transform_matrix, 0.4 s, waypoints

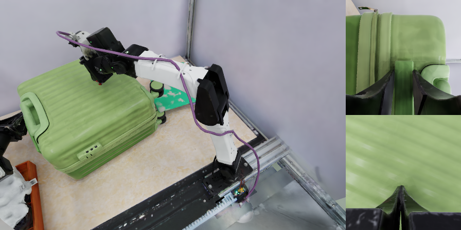R 486 3 287, 74 48 -47, 55 -84 0, 0. L 544 302 170, 90 -43 -2, 1 -1 100, 24. Camera -114 3 753, 52 -29 -80, -49 -87 0
right matrix: 0.391 0.545 0.741 0.486 0.256 -0.838 0.482 0.003 0.884 0.001 -0.467 0.287; gripper: 0.000
left matrix: 0.431 0.013 0.902 0.544 0.902 -0.012 -0.431 0.302 0.005 1.000 -0.017 0.170; gripper: 0.024

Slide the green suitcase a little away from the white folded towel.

right matrix: 0.392 0.545 0.741 0.486 0.256 -0.838 0.482 0.003 0.884 0.001 -0.468 0.287
left matrix: 0.542 0.011 0.840 0.531 0.840 -0.015 -0.542 0.259 0.006 1.000 -0.017 0.169; gripper: 0.000
